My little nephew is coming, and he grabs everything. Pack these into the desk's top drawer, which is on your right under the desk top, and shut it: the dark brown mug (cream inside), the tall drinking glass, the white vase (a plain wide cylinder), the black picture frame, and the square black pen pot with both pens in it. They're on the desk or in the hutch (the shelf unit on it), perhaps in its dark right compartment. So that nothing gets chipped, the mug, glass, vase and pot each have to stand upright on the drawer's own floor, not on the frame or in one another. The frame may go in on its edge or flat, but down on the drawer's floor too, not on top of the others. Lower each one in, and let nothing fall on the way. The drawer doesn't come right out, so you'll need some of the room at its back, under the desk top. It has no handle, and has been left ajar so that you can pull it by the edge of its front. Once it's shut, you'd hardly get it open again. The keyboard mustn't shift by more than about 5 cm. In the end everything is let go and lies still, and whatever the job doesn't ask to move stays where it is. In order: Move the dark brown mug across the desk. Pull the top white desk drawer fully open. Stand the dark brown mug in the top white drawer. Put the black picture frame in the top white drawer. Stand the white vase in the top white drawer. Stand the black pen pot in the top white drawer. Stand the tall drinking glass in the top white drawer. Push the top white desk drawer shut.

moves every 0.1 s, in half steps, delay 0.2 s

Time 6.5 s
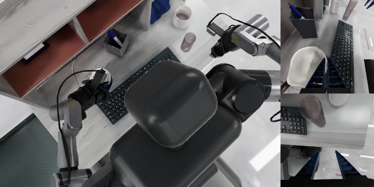C579 R585788355485598509570504571051e627690299 L466790320550567555581486444006e441732219

R520558484489506484500 L502530501
R514542490493504490500 L502522501
R509530493496504493500 L502516501
R505516495 L503508503499500498533
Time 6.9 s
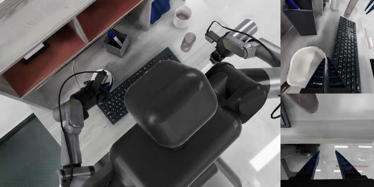C579 R591801351498600501574501567051e624697304 L466797320550567555581486444006e443733221

R499506498 L503502503499500498533
L502502499500500500524
L501504498498500501505
hold
